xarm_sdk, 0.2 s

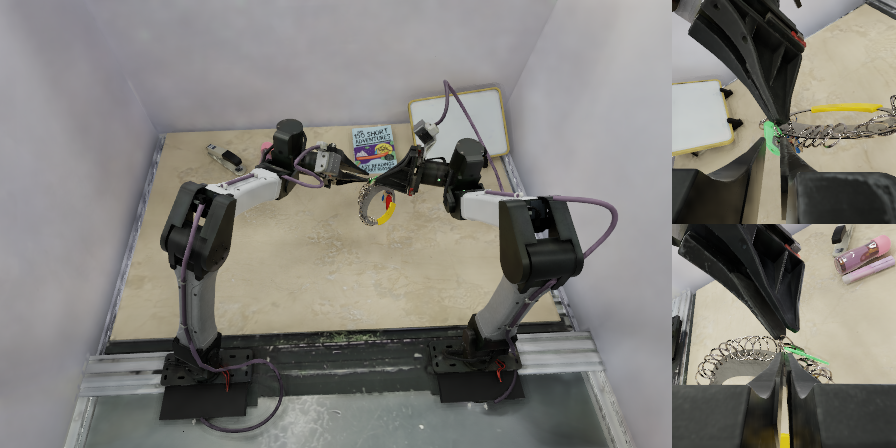R 379 -113 207, 27 96 -2, 89 -26 -37, 2. L 386 -71 210, -22 -97 -6, -87 22 -44, 11. Camera -149 13 879, 52 -2 -86, -4 -100 -1
right.set_servo_cartesian([379.3, -112.8, 206.7, -93.2, -68.3, -13.0])
right.set_gripper_position(18)
left.set_servo_cartesian([386.2, -71.1, 210.1, -97.2, -63.6, 173.9])
left.set_gripper_position(106)

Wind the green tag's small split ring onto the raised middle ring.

right.set_gripper_position(0)
left.set_servo_cartesian([386.1, -71.1, 210.3, -96.9, -63.5, 173.6])
left.set_gripper_position(103)
